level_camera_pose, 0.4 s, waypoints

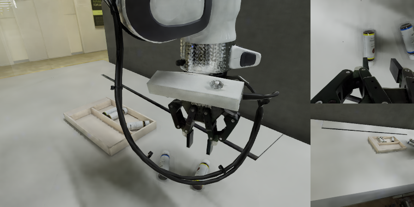R 89 268 329, 2 100 -1, -85 2 53, 41. Camera 356, -1 45 89, 100 2 0
R522567332502600499415502553041

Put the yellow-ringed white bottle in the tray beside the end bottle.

R526569330500600500411500546040
